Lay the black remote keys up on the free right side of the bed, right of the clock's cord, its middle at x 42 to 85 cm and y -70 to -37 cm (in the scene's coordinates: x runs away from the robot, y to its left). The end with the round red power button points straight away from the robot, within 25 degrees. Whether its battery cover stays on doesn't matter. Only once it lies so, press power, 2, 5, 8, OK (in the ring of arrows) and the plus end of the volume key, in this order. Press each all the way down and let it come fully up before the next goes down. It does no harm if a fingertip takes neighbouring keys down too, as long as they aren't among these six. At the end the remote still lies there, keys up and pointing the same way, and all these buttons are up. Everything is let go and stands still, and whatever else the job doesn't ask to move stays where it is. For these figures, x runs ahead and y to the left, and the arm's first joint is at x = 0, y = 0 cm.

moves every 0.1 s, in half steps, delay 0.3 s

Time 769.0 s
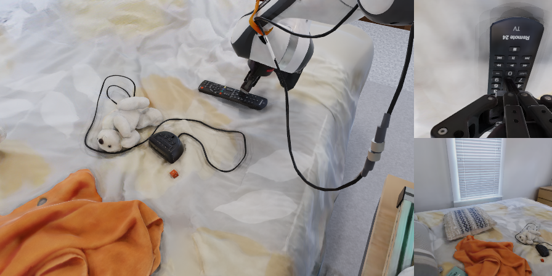C549 R529707471468594513457497410000e581571384

R407476540
R388490554
R401510553
R422526549
R456536538
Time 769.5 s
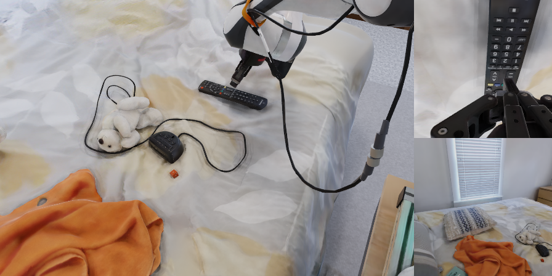C549 R520700474466593512458497409000e578571382

R479536528
R491528520
R496518515
R494506513
R493498510
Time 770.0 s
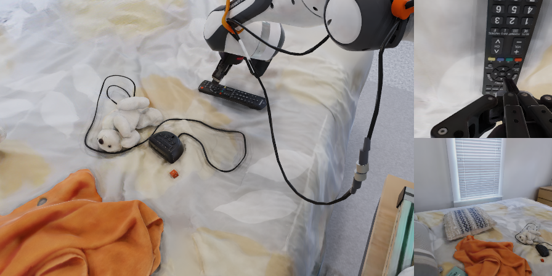C549 R509705479467593512458497409000e572580384

R494494508
R495494507
R496494505
R497496503
hold
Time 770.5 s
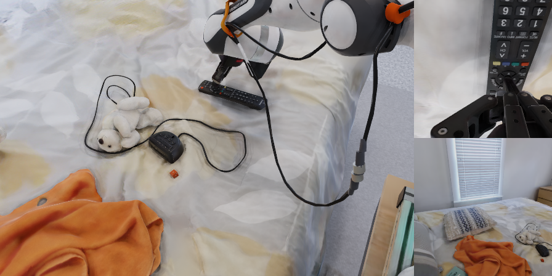C549 R509707480467593513458497409000e571583385

hold
hold
hold
hold
hold
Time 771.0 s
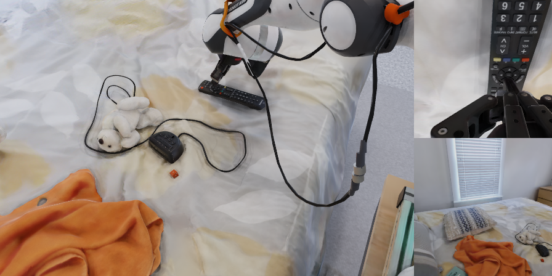C549 R508706481468594513456497410000e571583385

hold
R497500501
hold
R497508501
R497516501
R500522500
R499524502
R501524498
R502526494
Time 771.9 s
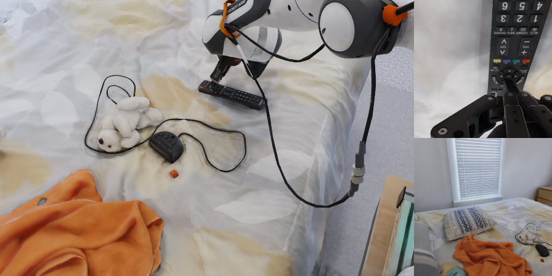C549 R508707481468594513456497410000e571584385

R502526494
R502526494
R502496494
R502466496
R502458494
R504452495
R517456481
R533464464
R543476455
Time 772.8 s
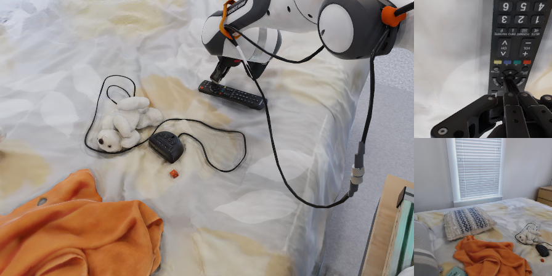C549 R508707481468594513456497410000e571584385

R548482453
R537490464
R525496472
R513496480503496503500
R506494485505496504500
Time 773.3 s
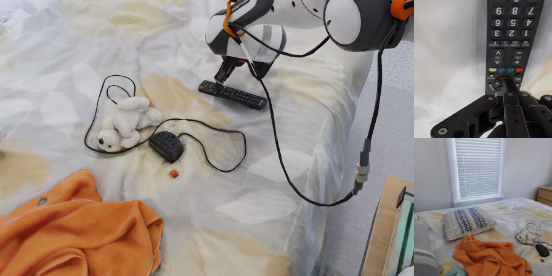C549 R512706478469594512455497411000e572580384

R503490488504496506500
R503488488504498506500
R503488488502498505500
R503488488
R503488488
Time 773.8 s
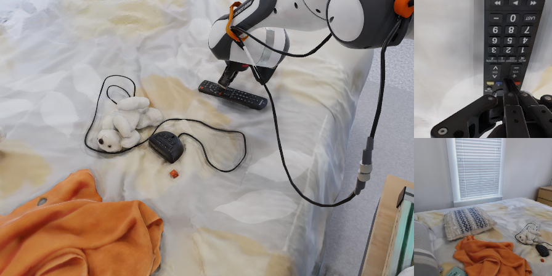C549 R514708476470595512455498411000e572579384

R503488488
R503488488
R504490491
R504490495
R503490499
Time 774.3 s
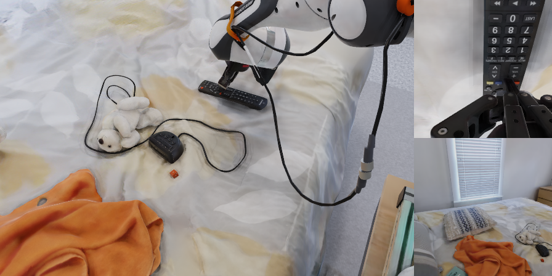C549 R514708476469594513456498410000e573579384

R501492503
R498494504
R497498503
R497500503
R497502503
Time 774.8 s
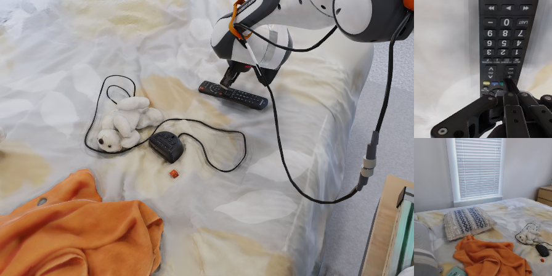C549 R515707475468594513456497410000e574577384

R498502504
R498502504
R498502504
R498502504
R498502504
R498502504
R498502504
R498508504
R499514502
R499520502
R499526502
R500528500
R501528498
R501526498
R501526498
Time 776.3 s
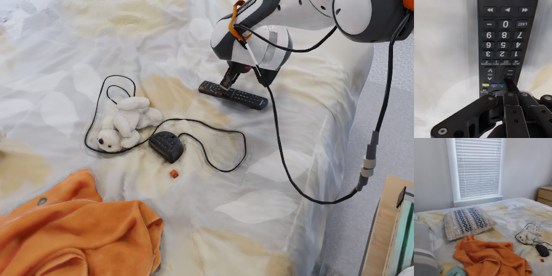C549 R515708474468594513456497410000e574577384

R501498498
R500470500
R502452501
R500434500
R503442497
R507456490
R510474482
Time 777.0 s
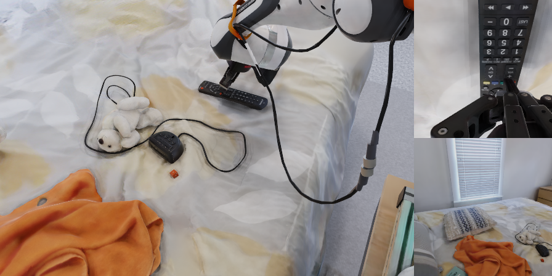C549 R514706475467593514456498410000e574577384

R511486481494498498500
R511488481494498498500
R510488482494498498500
R509486484
R508488491
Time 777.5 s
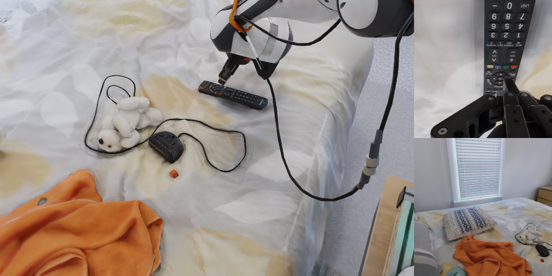C549 R513701476467593516456499410000e575574382

R507492494
R505498498
hold
R499504502
R498504504
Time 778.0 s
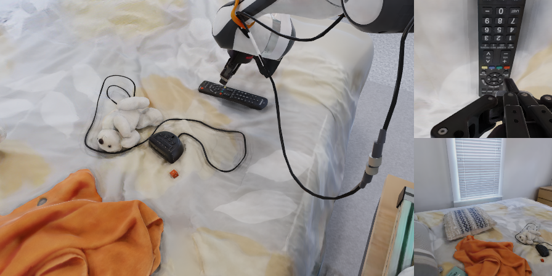C549 R514699474467593513457497410000e575571382

R498504504
R498504504
R498504504
R498504504
R498504504
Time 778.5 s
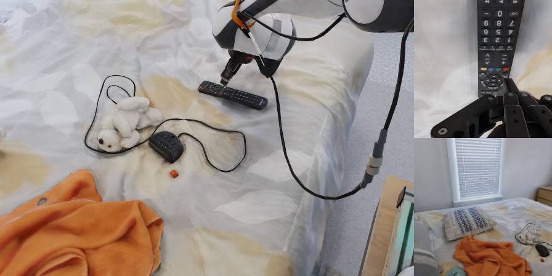C549 R515699474467594513457497410000e575571381

R498504504
R499486502500502500540
R501468503500502500540
R506434501500502500540
R511400496500500500540
R511394489500500500540
R514402482498500499540
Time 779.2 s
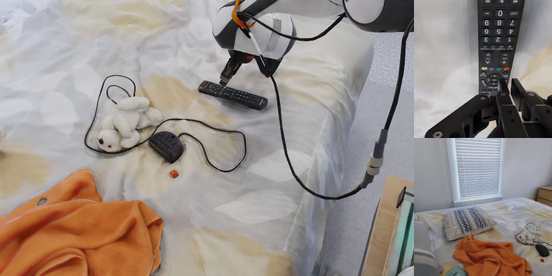C549 R515698474468594513456498410017e576570381

R512436477498500499540
R510466476499500497539
R507488479499500497530
R503498482499498497520
R502496486499498497511
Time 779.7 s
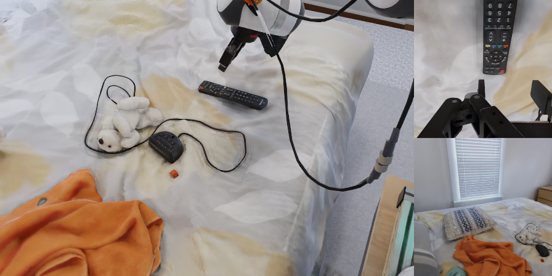C549 R516683476467593514456498410064e578562377

R500494489
R499492491
R501492494
R502494496
R501496498
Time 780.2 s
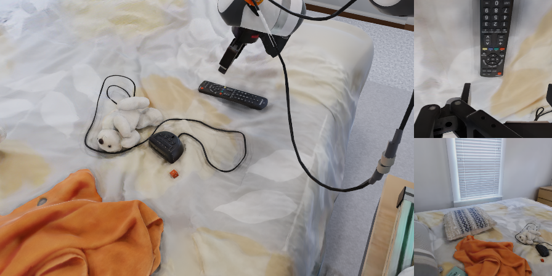C549 R517683474468594513457498410089e578561376

hold
hold
hold
hold
hold
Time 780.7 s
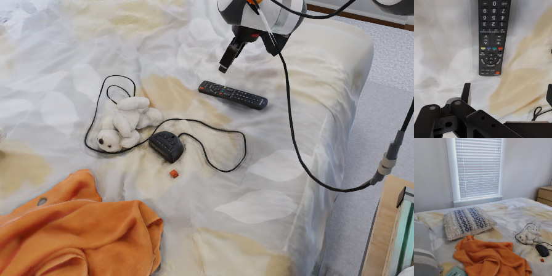C549 R517682473468594513457498410089e578560375

hold
hold
hold
hold
hold
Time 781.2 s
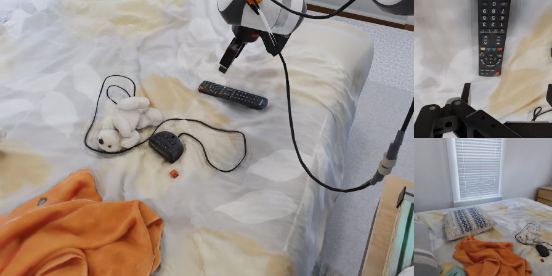C549 R517682473468594513457498410089e578560375

hold
hold
hold
hold
hold
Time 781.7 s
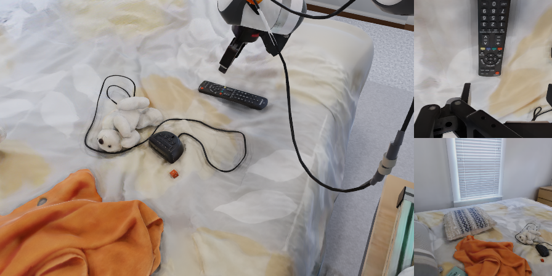C549 R517682473468594513457498410089e578560375

done
